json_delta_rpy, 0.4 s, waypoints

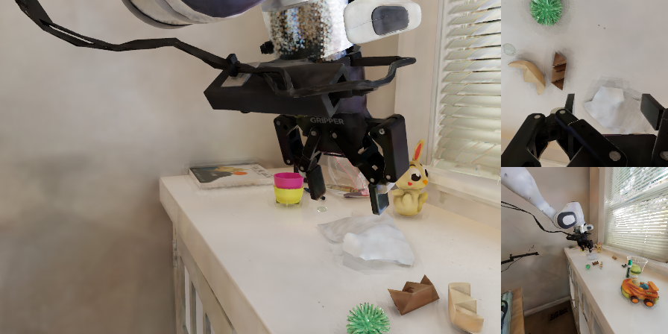R 594 -70 107, 34 1 -94, -7 100 -1, 76. Camera 217 -352 238, 63 75 -20, 77 -64 0

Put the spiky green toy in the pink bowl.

{"arm": {"position": {"x": -54.2, "y": -51.2, "z": -5.4}, "rotation": {"roll": 0.6, "pitch": -0.5, "yaw": 1.0}, "grip": 0.87}}
